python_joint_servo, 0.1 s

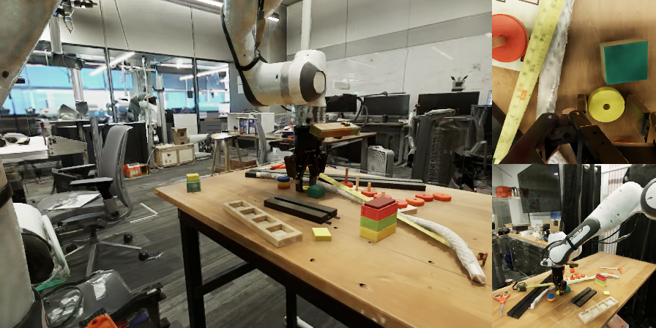R joints -2 32 14 -101 -9 131 -66, 649 122 13, 0 0 -100, -99 15 0, 42. Camera 64 -313 227, 64 74 -20, 76 -65 -3
arm.servo_j([-0.031, 0.558, 0.241, -1.759, -0.153, 2.290, -1.145])
arm.gripper.move(0.042)

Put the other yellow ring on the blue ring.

arm.gripper.move(0.001)
